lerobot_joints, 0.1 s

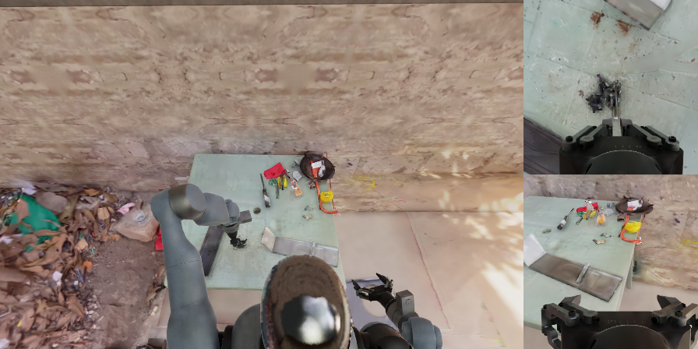R joints -118 72 69 135 26 -29 -30, 292 -326 176, 77 23 -59, 25 -97 -4, 103. L joints -50 -74 133 -85 -91 23 22, 486 203 42, 1 0 -100, -95 -31 -1, 12. Camera -84 56 1256, 64 1 -77, 1 -100 -1
{"right_j1.pos": -118.3, "right_j2.pos": 71.8, "right_j3.pos": 69.2, "right_j4.pos": 135.0, "right_j5.pos": 26.5, "right_j6.pos": -29.0, "right_j7.pos": -30.4, "right_grip.pos": 100, "left_j1.pos": -50.1, "left_j2.pos": -74.2, "left_j3.pos": 132.5, "left_j4.pos": -85.5, "left_j5.pos": -90.6, "left_j6.pos": 23.5, "left_j7.pos": 21.7, "left_grip.pos": 11}

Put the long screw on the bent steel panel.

{"right_j1.pos": -118.3, "right_j2.pos": 71.8, "right_j3.pos": 69.2, "right_j4.pos": 135.0, "right_j5.pos": 26.5, "right_j6.pos": -29.0, "right_j7.pos": -30.4, "right_grip.pos": 100, "left_j1.pos": -48.1, "left_j2.pos": -75.4, "left_j3.pos": 132.0, "left_j4.pos": -83.5, "left_j5.pos": -91.1, "left_j6.pos": 24.1, "left_j7.pos": 21.8, "left_grip.pos": 10}
